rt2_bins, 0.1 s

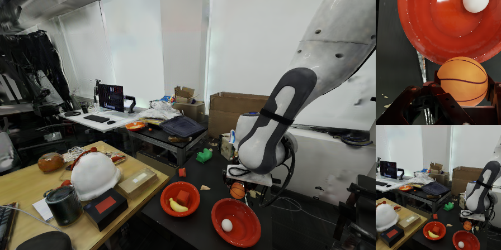R 501 89 98, -1 0 -100, 85 53 -1, 54. Camera 322 527 563, 70 -61 -36, -66 -76 1

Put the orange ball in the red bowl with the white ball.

0 122 137 127 128 128 128 216
